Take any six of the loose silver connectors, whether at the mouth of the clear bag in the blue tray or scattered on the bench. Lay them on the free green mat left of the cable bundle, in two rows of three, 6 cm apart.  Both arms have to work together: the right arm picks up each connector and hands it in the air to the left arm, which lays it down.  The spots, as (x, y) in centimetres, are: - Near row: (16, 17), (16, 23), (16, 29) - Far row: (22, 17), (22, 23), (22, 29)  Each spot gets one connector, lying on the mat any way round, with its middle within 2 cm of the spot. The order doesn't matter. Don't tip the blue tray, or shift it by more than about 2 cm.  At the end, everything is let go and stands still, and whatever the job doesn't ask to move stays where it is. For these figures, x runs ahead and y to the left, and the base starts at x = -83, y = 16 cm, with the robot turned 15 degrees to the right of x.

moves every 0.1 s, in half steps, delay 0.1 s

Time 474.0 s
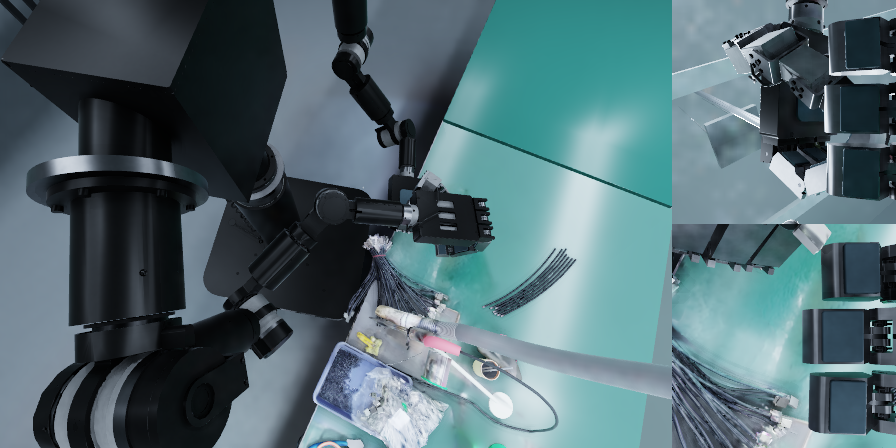C571 R561681312487599501426490567011e453667264 L566689324530406485433490426026e509666419 E500550

R529508539e547486519 L495496475
R519506525500504498500e538490506 L498490490
R510502510 L498494498
hold
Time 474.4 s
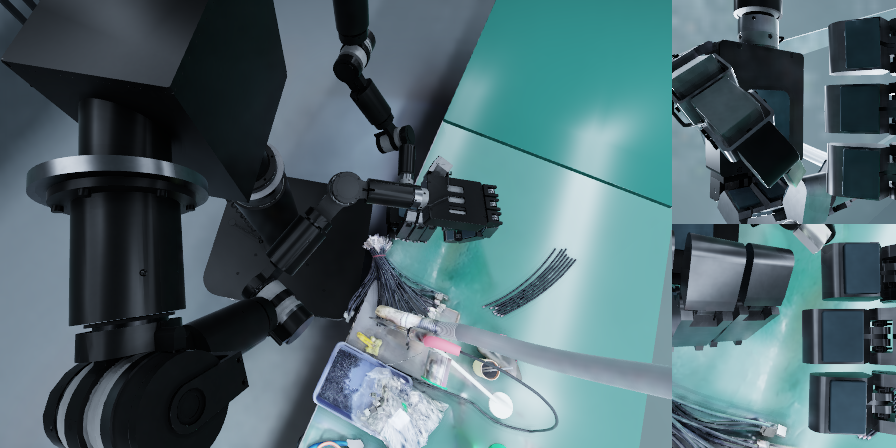C571 R567684319487599502429490569011e462664269 L565688319530406485433490426026e510665416 E500550

hold
hold
L499494496
L498488492502500500500
L498482490
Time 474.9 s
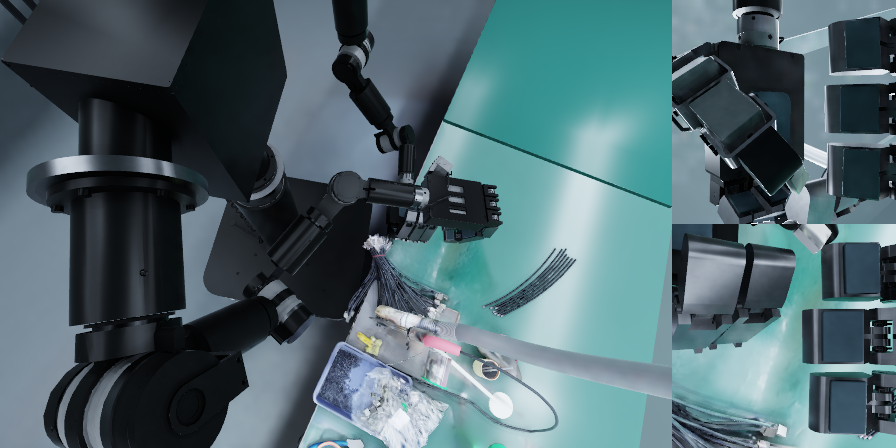C571 R567684319487599501429490570011e463664269 L565687319530406485433490426026e508665416 E500550

L496478491502500500500
L496482493
L497486495
L497492496
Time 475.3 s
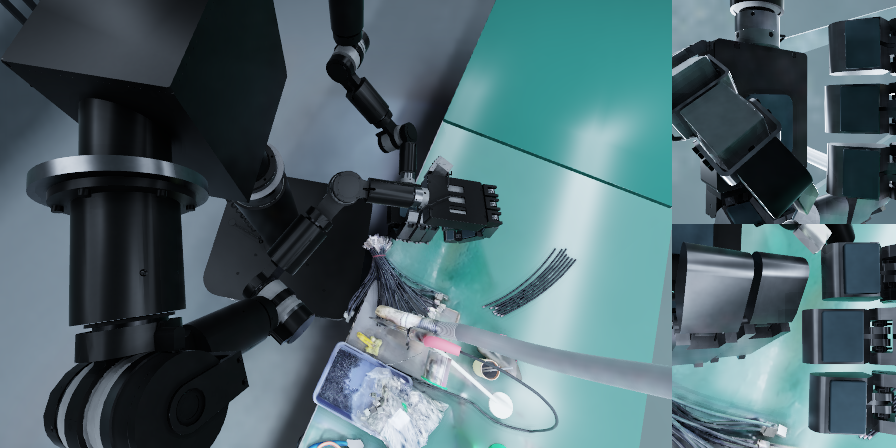C571 R567684319487599501429490570011e463664269 L564683317530406484433491426026e505666417 E500550

L497494496
hold
hold
hold
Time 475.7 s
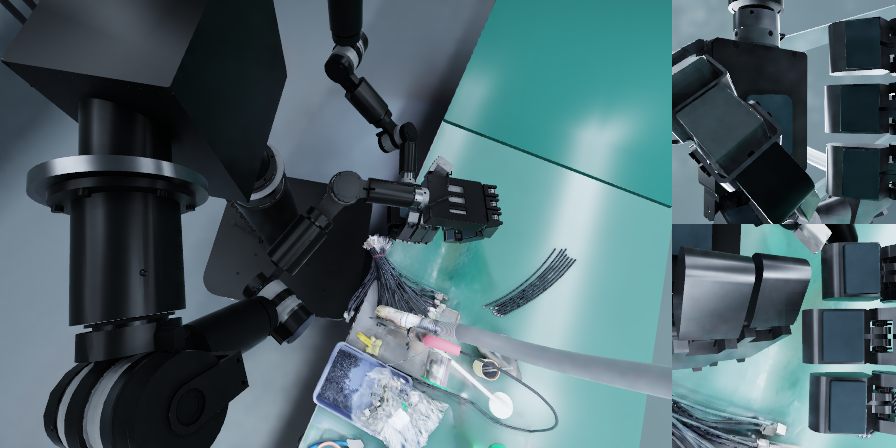C571 R567684319487599501429490570011e463663269 L564682316530406484434491426026e504667417 E500550

hold
L500498498
L497498496
L498496498
L500496498
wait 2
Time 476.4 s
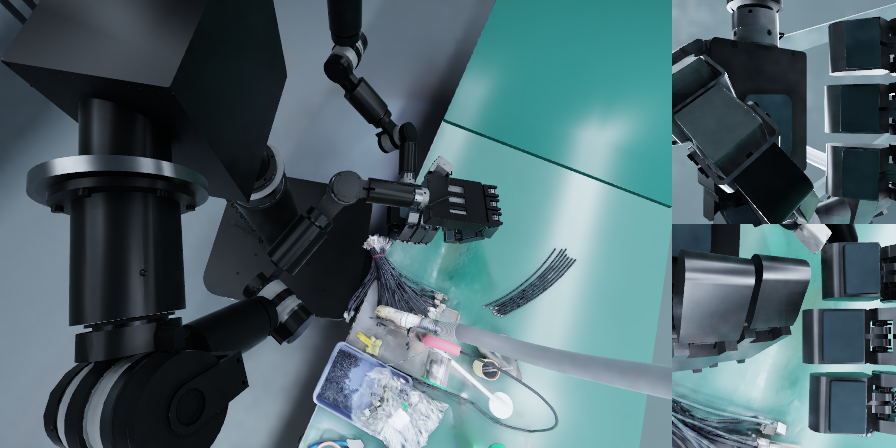C571 R567683319487599501429490570011e463663269 L564682316531406484434491425026e503667417 E500550

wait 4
L500500500499494494500
L502502500498488490500
L502500500498486490500
L504498499500486490500
L502498500499492496500
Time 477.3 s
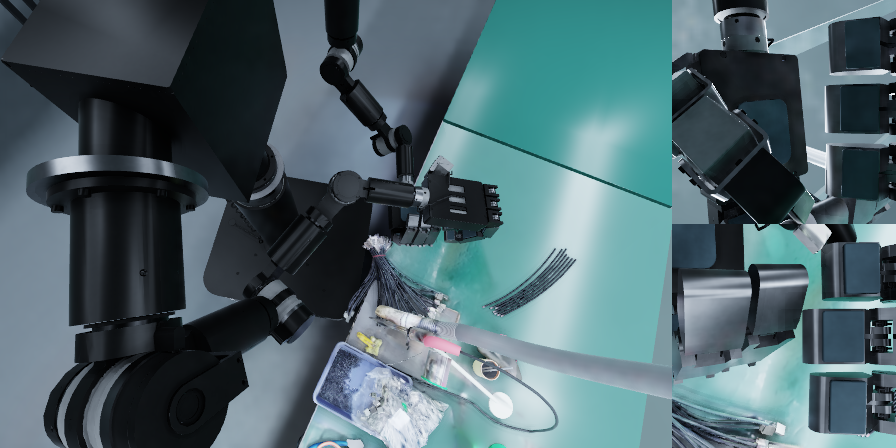C571 R567683319488599502429490570011e463663269 L564682316523404487441496420026e500667415 E500550

hold
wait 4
L502500502
L502500502500498498500
L502500502
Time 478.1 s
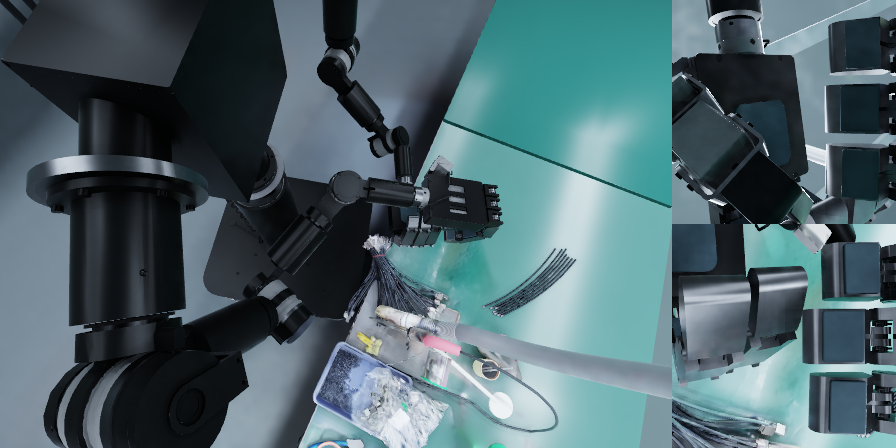C571 R567683319488599502429490570011e463663269 L564682316523404488441496419026e499667415 E500550

L504498501
L504496501
L502496500
hold
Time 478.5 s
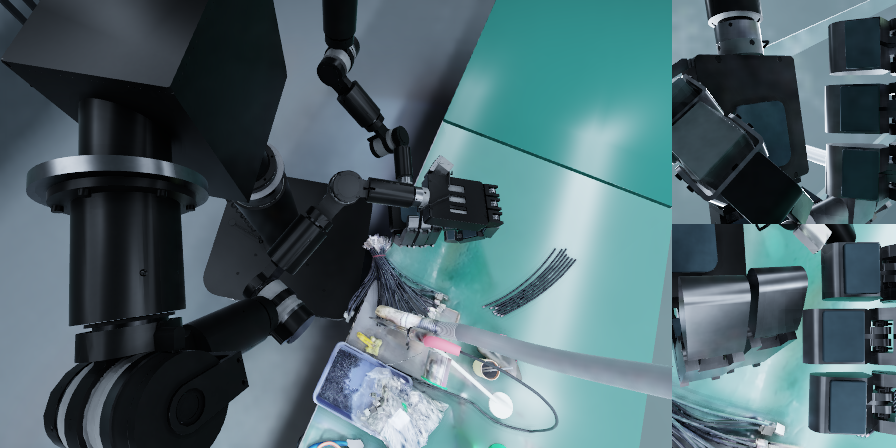C571 R567683319488599502429490570011e463663269 L564682316523404488441496419026e499666415 E500550

hold
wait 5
L500502500
L498504500
L498504500
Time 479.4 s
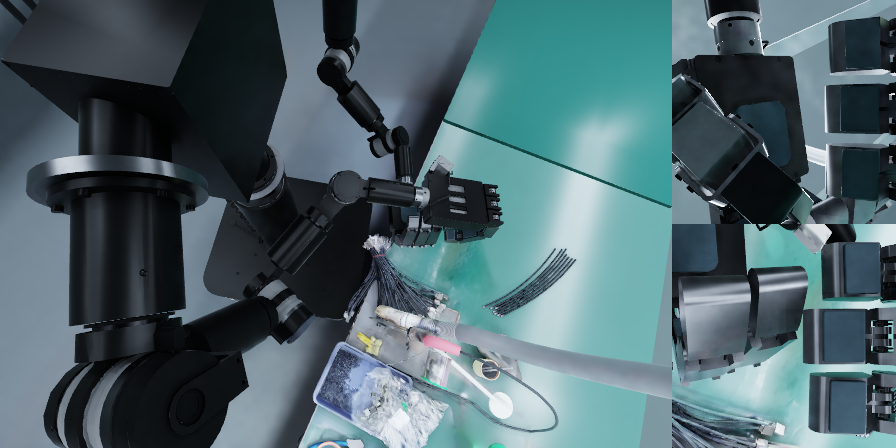C571 R567683319488599502429490570011e463663269 L564682316523403488442497419026e499666415 E500550

L498504500
L498504500
L498504500
L498504500505504505500
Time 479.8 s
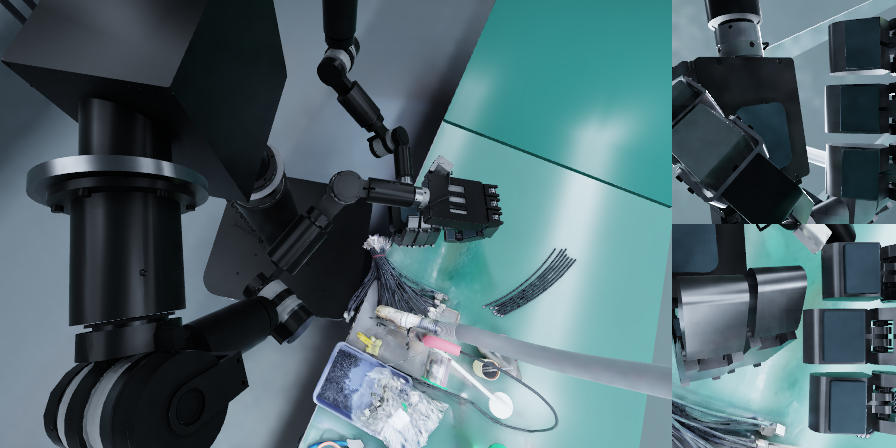C571 R567683319488599502429490570011e463663269 L564682316522403488442497419026e499667415 E500550

L498504502508508511500
L496506503508510511500
L496506501508510509500
L496504503511514514500
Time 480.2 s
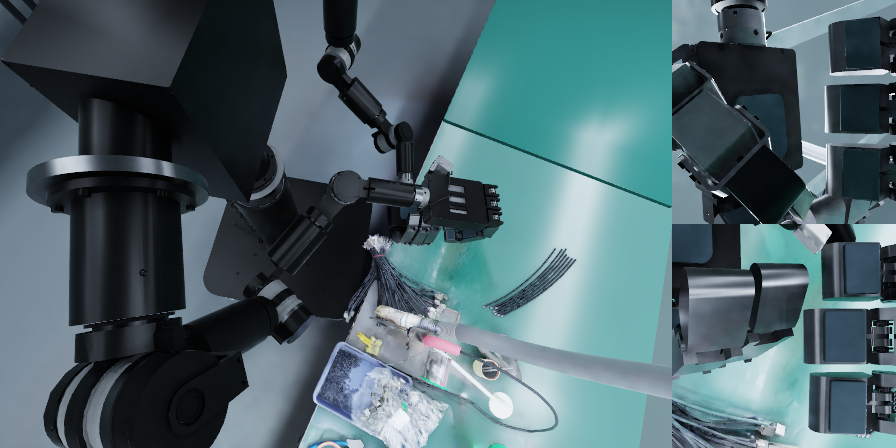C571 R567683319488599502429490570011e463663269 L564682316530406482437495422026e500668419 E500550

L499504504514518520500
L496502503508510511500
L498498500505506505500
L500498500506508509500
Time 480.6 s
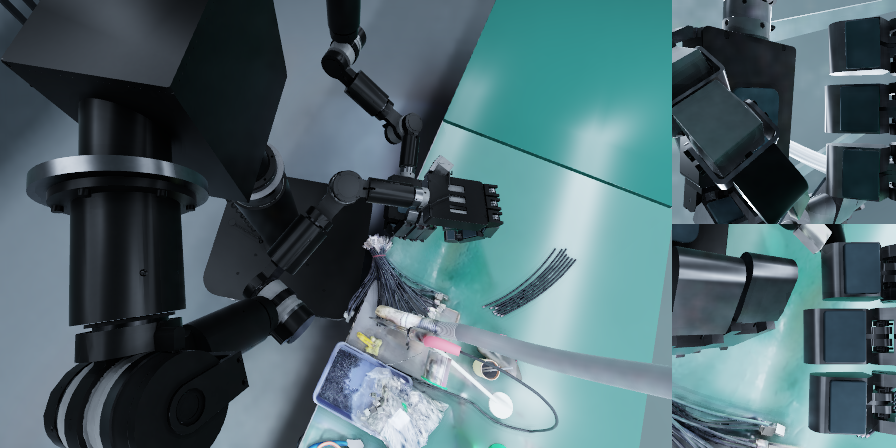C571 R567683319488599502429490570011e463663269 L564683316537411473431494428026e502669423 E500550

L498500502503506505500
hold
hold
hold
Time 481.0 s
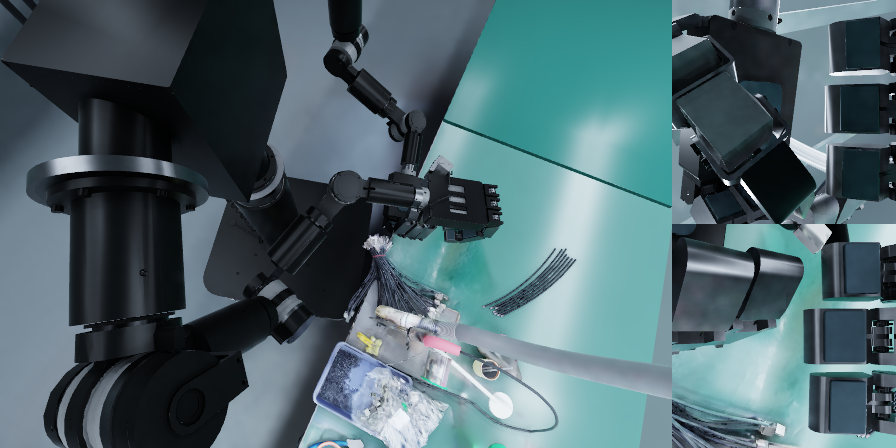C571 R567683319488599502429490570011e463663269 L564682317539413470430492429026e503669425 E500550

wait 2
L500498498
L499496496502502502500
L499496496
L500494498
L498496498
L500496500
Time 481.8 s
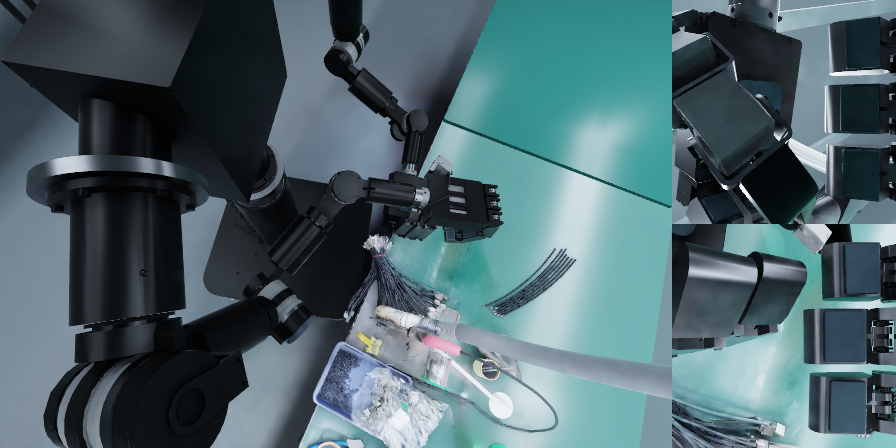C571 R567683319488599502429490570011e463663269 L564682316540414469429493430026e504669425 E500550

hold
hold
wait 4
L498502500504498507500
L500504500508494517500
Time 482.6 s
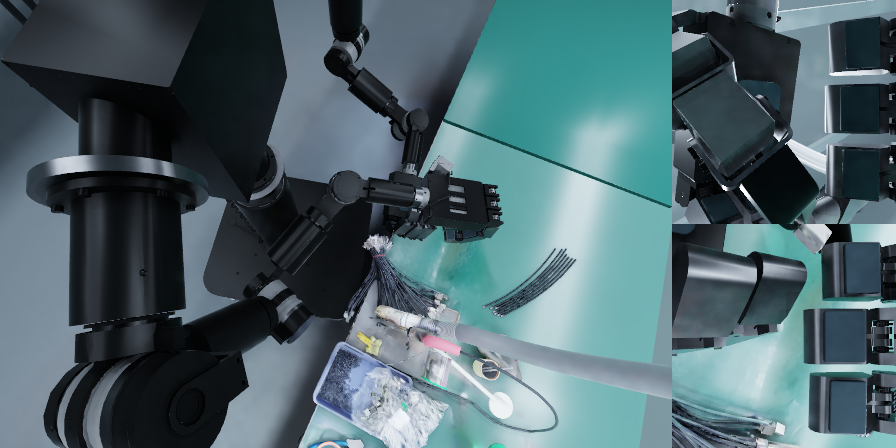C571 R567683319488599502429490570011e463663269 L564682316541415468429493430026e503669425 E500550

L498502500504496511500
L498500498504496509500
L500500498507494515500
L500498498504498509500
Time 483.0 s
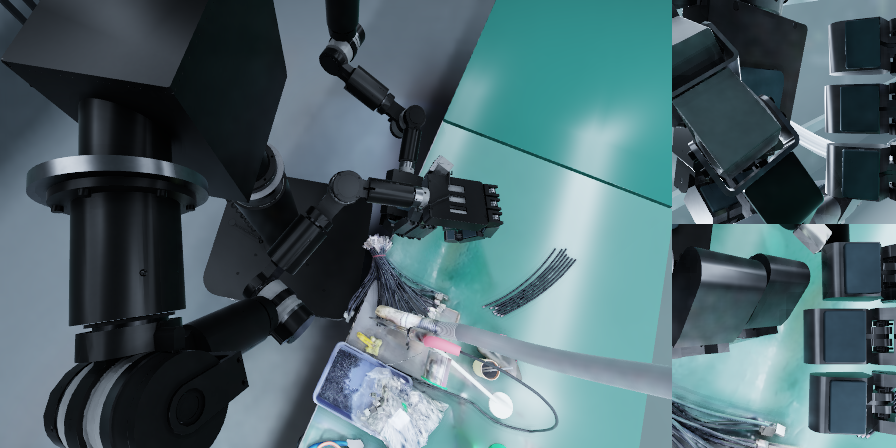C571 R567683319488599502429490570011e463663269 L564681316551421467433488427026e500670427 E500550

hold
hold
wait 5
L500500502500500500485
L500498502500500500485
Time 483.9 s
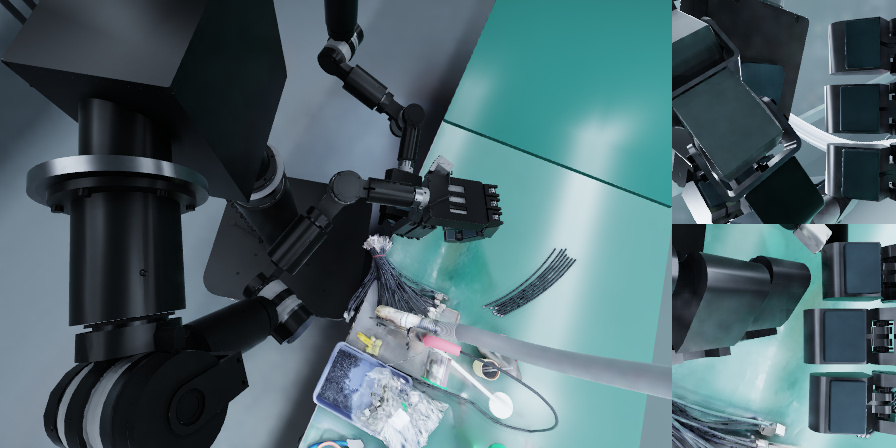C571 R567683319488599502429490570011e463663269 L564681316553422466434487426018e499670427 E500550

L502500502
hold
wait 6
R500500500500500500513
R500500502500500500513
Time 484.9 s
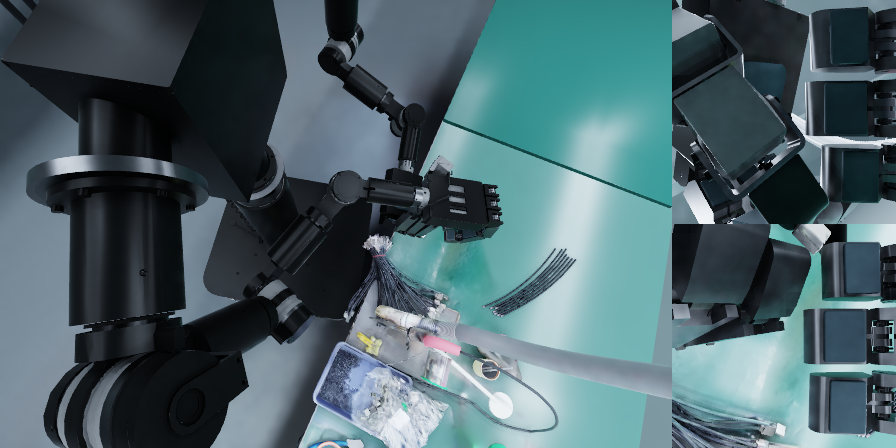C571 R567683319488599502429490570020e463663269 L564681316553423466434487426010e500670427 E500550

hold
hold
hold
hold
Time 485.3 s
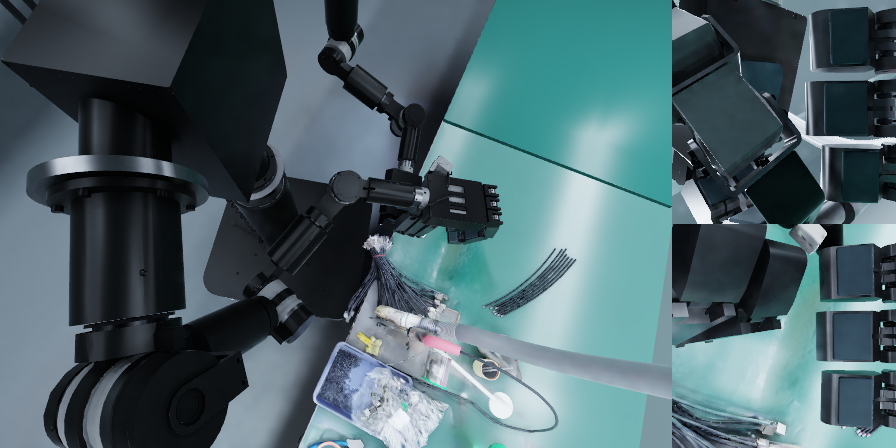C571 R567683319488599501429490570022e463663269 L564682316553423465434487426010e500670427 E500550

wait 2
R500498500
R498494500
R498492500
R500484498e513500495
R500476498e517498494
R501466496
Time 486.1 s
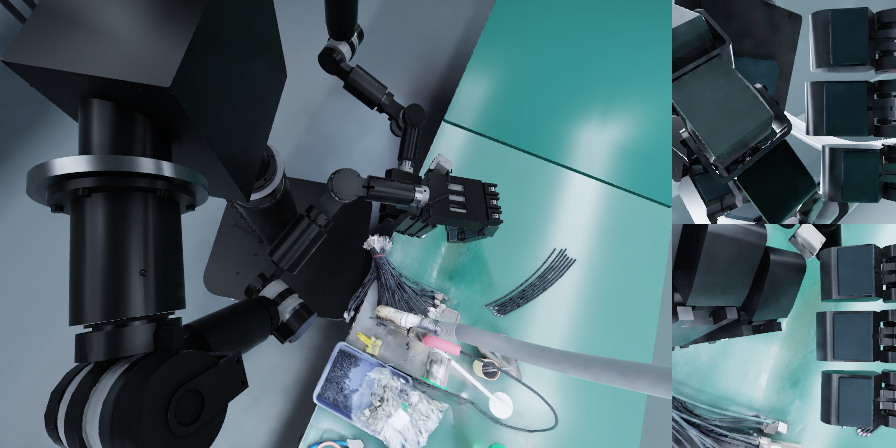C571 R567681320487599502429489570022e464663269 L564682316553422465433488426010e500670427 E500550

R499458496
R500474498
R500494500
hold
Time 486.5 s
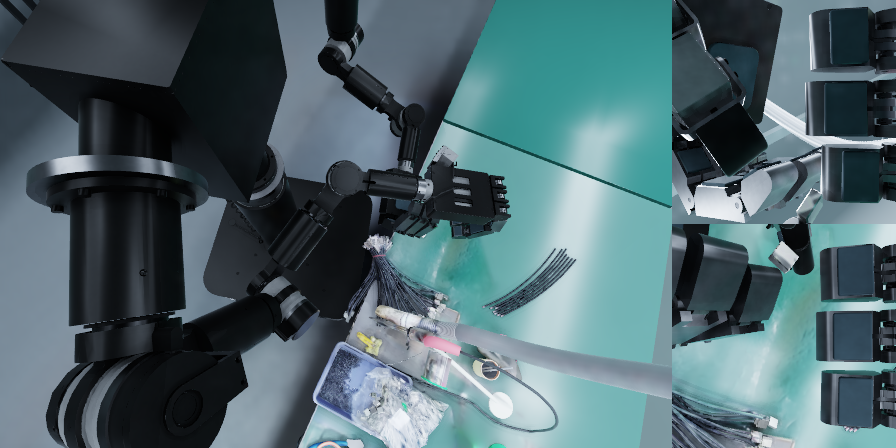C571 R567674320488599503429489569022e465662270 L564682316553422465433488426010e500670427 E500550

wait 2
R496488493 L500504512
R493476487 L501508522
R476474462500494500507 L502516530500496508500
R457478440500488502507 L501522536498494519500
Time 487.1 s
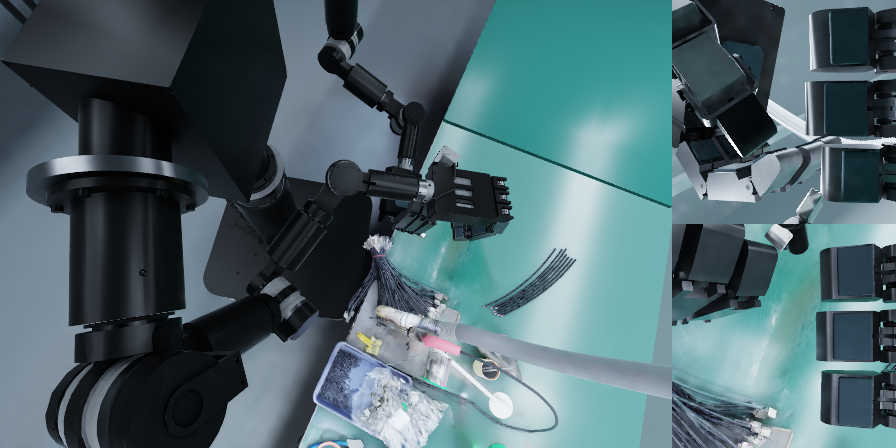C571 R565671317488599502428490569025e463663268 L564683319554423466434487426010e499670429 E500550

R427506423500488502500e445542413 L502520530496490540500
R399532417500488500505e420546382 L504518520495484556500
R382550414498488500500 L501514516494482560500
R373556416498490500500 L501514516494482562500
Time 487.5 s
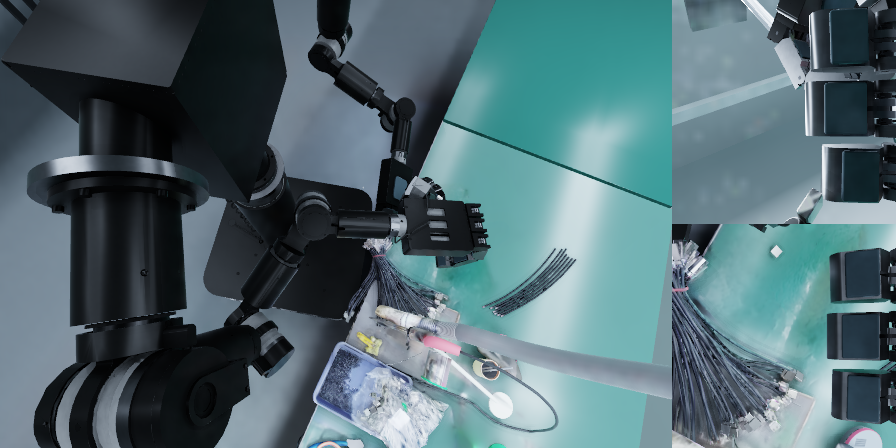C571 R548673301487599501422490562032e449670251 L566687325579445474450465421010e491671431 E500550

R375550407496508501500 L503514514494482560500
R383542397496522503500 L503514514494482560500
R397528384496542501500 L503514516494482560500
R409522374496560501500 L503514516494482560500
